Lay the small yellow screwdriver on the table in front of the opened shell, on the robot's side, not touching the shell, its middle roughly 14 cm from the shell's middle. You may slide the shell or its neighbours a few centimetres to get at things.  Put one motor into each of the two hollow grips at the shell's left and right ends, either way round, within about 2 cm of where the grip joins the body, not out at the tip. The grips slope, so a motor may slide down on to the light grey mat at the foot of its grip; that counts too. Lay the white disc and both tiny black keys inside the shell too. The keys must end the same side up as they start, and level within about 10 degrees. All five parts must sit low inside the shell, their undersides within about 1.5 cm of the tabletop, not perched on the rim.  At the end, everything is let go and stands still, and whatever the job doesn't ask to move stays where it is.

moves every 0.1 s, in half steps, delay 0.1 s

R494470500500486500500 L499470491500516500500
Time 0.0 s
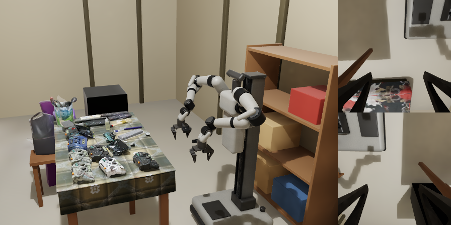C520 R523735768502600500405502468089e555647837 L551736683501600501595499533089e619647647

R487438500500474500500 L492434478499532502500
R474418502501470504500 L489412465494538504500
R475418500501468504500 L489414465494538504500
R480420502501468504500e535438501 L490414467496538505500e544434525
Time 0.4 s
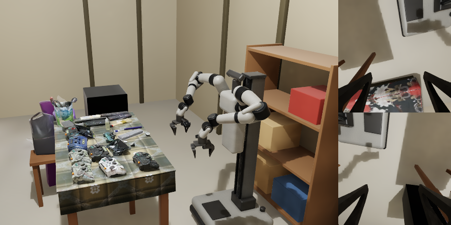C520 R521724767504600500413503451089e559640838 L552726681503600503599497510089e625638649

R480422502501470504500e534442499 L492416466496536505500e542440527
R478418503501470503500 L491412463494534504500
R476420503499470502500 L489414469497536503500
R480424504499472502500 L494418468497536503500
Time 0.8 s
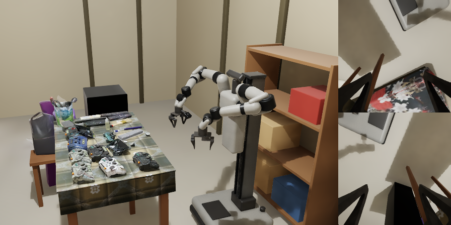C520 R517708766502600500428502430089e564630839 L551710676502600503598499481089e633628653

R482426504500472500500 L494418466497536503500
R482424503500470500500 L495418471497536503500
R480422502499470502500e511474491 L493418470497536503500
R482424503499470502500e508476490 L494418473497536501500
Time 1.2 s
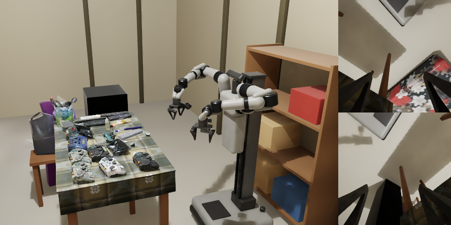C520 R514692766502600500446501416089e567626839 L550695671502600502589499454089e636625655

R482420498499470502500 L492418472497536501500
R483424494499468502500 L491420476497538503500
R482426496499468502500 L492422480499540504500
R484424497500468500500 L492420478499538504500
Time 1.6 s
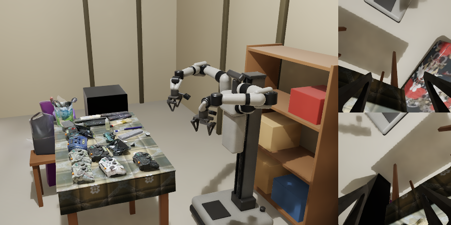C520 R510677766501600501466501406089e567623837 L550679665502600502573500431089e634623655

R485424495500470500500 L492420478499538502500
R485424495500470500500 L491420482499538502500e454430561
R485426495498468499500e516430434 L487404481494542506500e435402599
R484414492500466506500 L480376485490548511500e420384613
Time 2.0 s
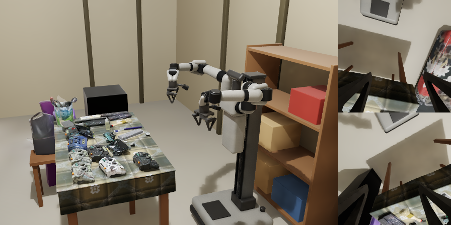C520 R507663767503600501489501401089e564618831 L551669660505600506554502416089e628617659

R483396482497466509500 L477374486483542520500e456406563
R494432485499480504500 L478404497487526515500e484434511
R497470497 L492454504500514500500
R501490498e505454491 L507492492503504492500
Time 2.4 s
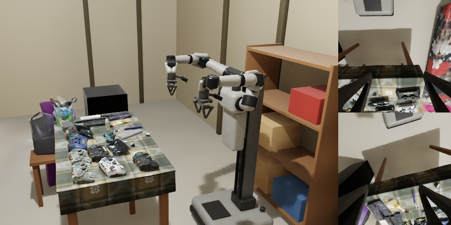C520 R504650765499600500507500400089e565605821 L547651659497600500532501405089e620603669

R501492503e505472491 L505498491
R498490499 L501492496
R500490494 L501492498
L501492498
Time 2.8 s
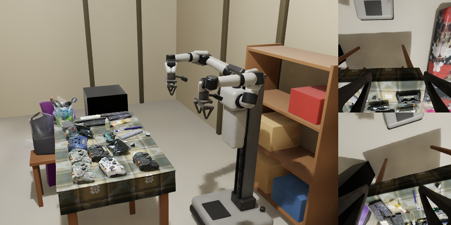C520 R504650765500600501506501400089e566600820 L548651658500600501532501405089e619601667

L501496498
hold
hold
hold
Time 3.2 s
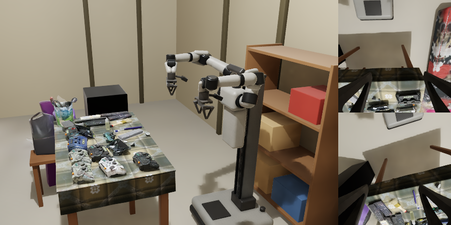C520 R504650765500600500506500400089e566600820 L548652658500600501532501405089e619601667

B505500502
B510501504
B515502506
B518502507
B519502507
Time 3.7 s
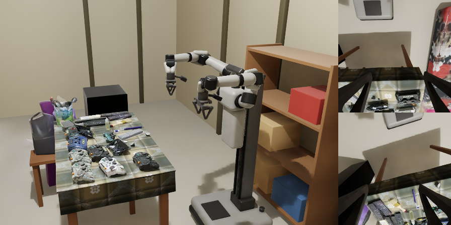C520 R503650764500600500506500400089e564600820 L547652657500600501532501405089e618601666

B519503507
B519503507
B519503507
B519503507
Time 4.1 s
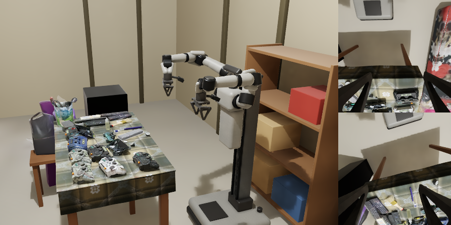C520 R498650760500600500508500400089e558600816 L543652654500600501534501406089e614601664

B518503507
B518503507
B518503508
B519503508
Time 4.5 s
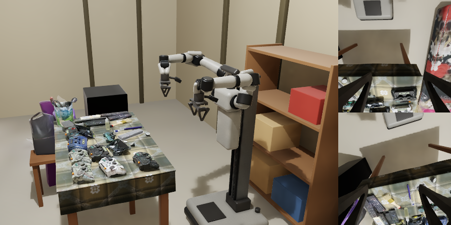C520 R493650756500600500510500400089e552600813 L540652650500600501536501407089e611601662

B519503507
B519503507
B519503507
B519502507
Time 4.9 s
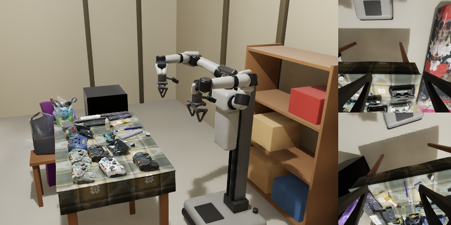C520 R488650752500600500511500401089e547600810 L537652647500600501537501407089e608601660

B519502507
B519502507
B519503507
B519503507
